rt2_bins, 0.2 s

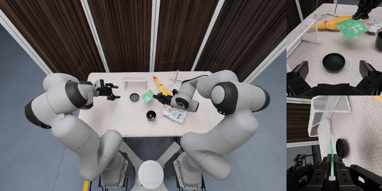R 461 -40 118, 46 80 -37, -19 -32 -93, 5. L 483 247 149, 23 -86 -46, -97 -26 1, 85. Camera -126 37 1099, 52 2 -85, 1 -100 -1

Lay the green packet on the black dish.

0 135 150 122 128 128 128 255 128 128 128 128 128 128 0
